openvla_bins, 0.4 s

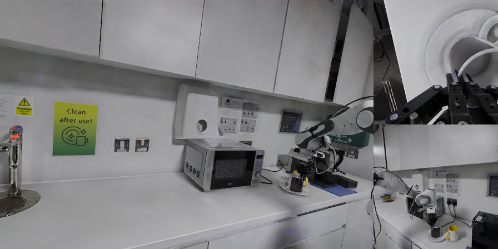R 750 356 1179, -12 99 10, -34 -14 93, 7. Camera 484, 12 -99 -10

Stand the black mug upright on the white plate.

128 130 128 127 130 126 98
